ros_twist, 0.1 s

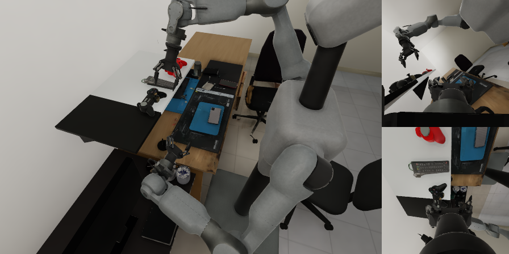R 570 -47 448, 15 42 -90, -99 1 -16, 88. L 441 54 256, -10 -100 1, -76 7 -65, 89. Camera 229 561 963, 22 -61 -76, -94 -33 0

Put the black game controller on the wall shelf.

right_twist: {linear: {x: -0.202, y: -0.002, z: 0.050}, angular: {x: 0.00, y: -0.07, z: 0.07}}
right_gripper: {position: 0.089}
left_twist: {linear: {x: 0.000, y: 0.000, z: 0.000}, angular: {x: 0.00, y: 0.00, z: 0.00}}
left_gripper: {position: 0.089}
